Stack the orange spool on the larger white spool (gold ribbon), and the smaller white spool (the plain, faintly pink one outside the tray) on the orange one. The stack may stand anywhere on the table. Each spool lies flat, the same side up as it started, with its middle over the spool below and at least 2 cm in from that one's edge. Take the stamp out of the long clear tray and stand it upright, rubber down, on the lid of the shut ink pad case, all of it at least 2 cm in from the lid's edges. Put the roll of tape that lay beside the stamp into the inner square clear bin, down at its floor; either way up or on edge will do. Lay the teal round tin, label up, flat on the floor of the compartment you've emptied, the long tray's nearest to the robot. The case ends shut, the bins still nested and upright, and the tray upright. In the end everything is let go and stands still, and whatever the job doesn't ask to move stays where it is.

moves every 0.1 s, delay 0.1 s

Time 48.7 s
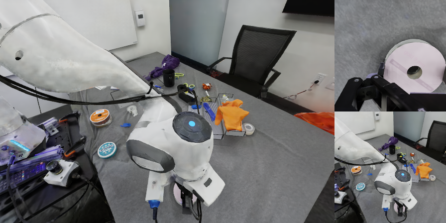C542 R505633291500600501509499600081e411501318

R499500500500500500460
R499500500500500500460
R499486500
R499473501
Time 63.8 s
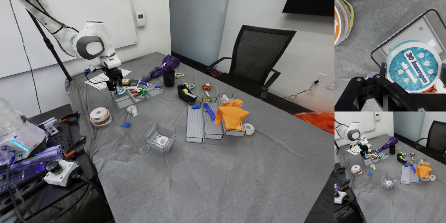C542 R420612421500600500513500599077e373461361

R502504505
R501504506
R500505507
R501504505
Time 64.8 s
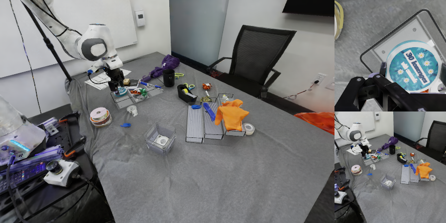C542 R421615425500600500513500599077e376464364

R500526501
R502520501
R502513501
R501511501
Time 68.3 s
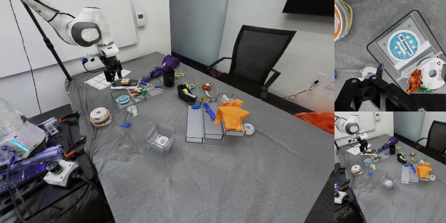C542 R421601425500600500514500599085e365457358

hold
hold
hold
hold
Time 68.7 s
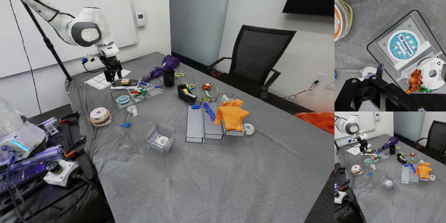C542 R421601425500600500514500599085e365457358

hold
hold
hold
hold
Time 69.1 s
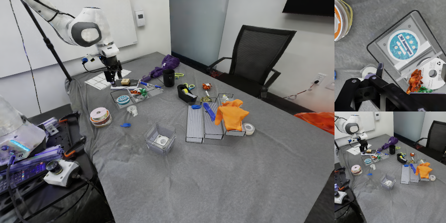C542 R421601425500600500514500599085e365457358

done
